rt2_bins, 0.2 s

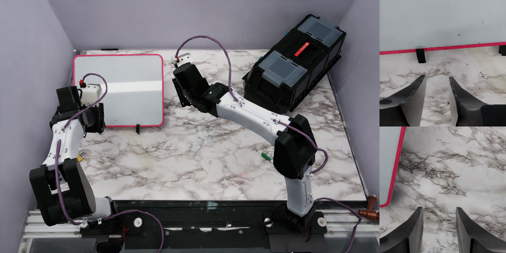R 409 51 174, 75 25 -61, 38 -92 10, 39. L 324 371 103, 60 -8 -79, -7 -100 4, 30. Camera -157 43 956, 48 0 -88, 0 -100 0

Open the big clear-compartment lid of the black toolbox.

0 129 111 145 132 125 114 120 130 120 136 126 121 119 195
